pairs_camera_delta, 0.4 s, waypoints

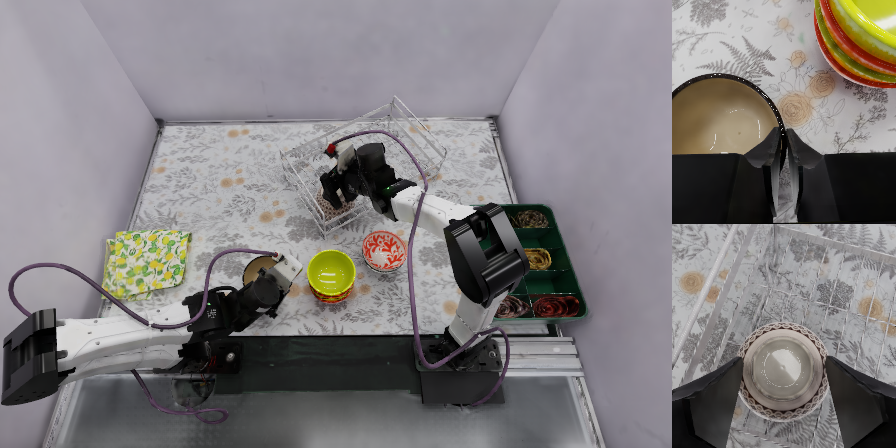R -6 -101 930, -66 -25 71, 64 -67 37, 72. L -132 157 860, 42 -27 87, 77 61 -19, 6. Camera 888, -1 -48 -88

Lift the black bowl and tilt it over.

R: position x=+12 y=-8 z=-50 rotation rx=-2.8 ry=-4.5 rz=+7.5 grip=+1 | L: position x=+2 y=-37 z=-49 rotation rx=-3.7 ry=+7.4 rz=-4.5 grip=-6
